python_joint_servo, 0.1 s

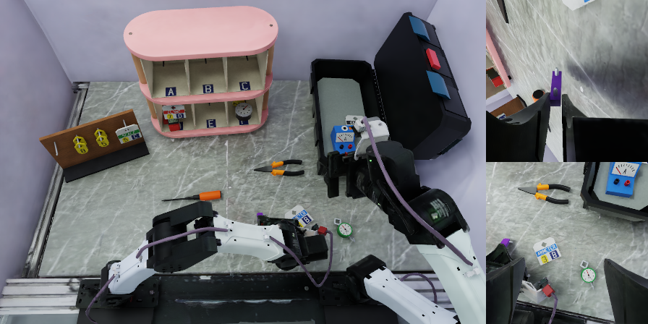R joints 27 43 64 -59 13 10, 201 -233 282, 80 17 -57, 20 -98 0, 79. L joints -83 127 87 -45 -49 9, 187 -69 38, 76 2 -65, -65 -2 -76, 9. Camera -185 13 961, 52 -3 -85, -2 -100 2
right.servo_j([0.476, 0.754, 1.124, -1.027, 0.231, 0.168])
right.gripper.move(0.079)
left.servo_j([-1.440, 2.211, 1.514, -0.787, -0.852, 0.162])
left.gripper.move(0.009)

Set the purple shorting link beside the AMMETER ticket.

left.servo_j([-1.441, 2.232, 1.490, -0.762, -0.889, 0.154])
left.gripper.move(0.000)
